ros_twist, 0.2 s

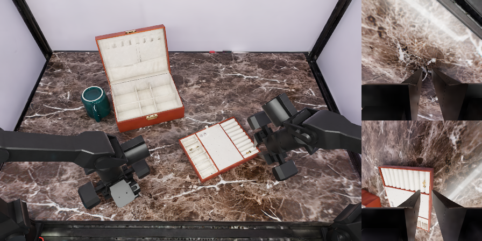R 236 -225 71, 29 23 -93, -84 -41 -37, 19. L 129 178 12, -1 0 -100, -56 83 0, 15. Camera -121 0 721, 58 1 -82, 2 -100 0

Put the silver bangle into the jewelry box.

right_twist: {linear: {x: 0.000, y: 0.000, z: 0.000}, angular: {x: 0.00, y: 0.00, z: 0.00}}
right_gripper: {position: 0.019}
left_twist: {linear: {x: -0.001, y: 0.001, z: 0.004}, angular: {x: -0.01, y: 0.00, z: 0.00}}
left_gripper: {position: 0.011}
